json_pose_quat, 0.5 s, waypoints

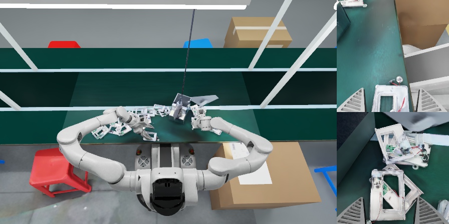R 510 -253 54, 46 -3 -89, 6 -100 6, 78. L 414 105 77, -5 -56 -83, -100 9 0, 79. Camera -162 14 1359, 51 -3 -86, -2 -100 2
{"right": {"position": [0.510, -0.253, 0.054], "rotation": [0.024, 0.971, 0.034, 0.237], "gripper": 0.078}, "left": {"position": [0.414, 0.105, 0.077], "rotation": [0.217, 0.643, -0.707, 0.200], "gripper": 0.079}}

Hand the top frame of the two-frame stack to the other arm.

{"right": {"position": [0.526, -0.248, 0.035], "rotation": [0.022, 0.971, 0.035, 0.237], "gripper": 0.079}, "left": {"gripper": 0.080}}
